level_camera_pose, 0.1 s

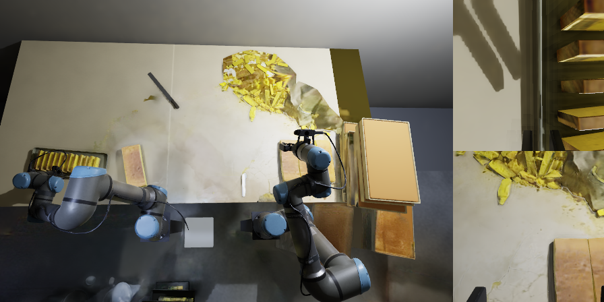R 378 1136 377, -1 87 49, 100 0 2, 88. L -869 1524 281, 2 97 26, 7 -26 96, 17. Camera 1566, 5 96 28, 100 -6 0
R595784344499587549600500502088 L283881320502597526507474596017

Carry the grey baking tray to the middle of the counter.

L283882321502597526507474596016
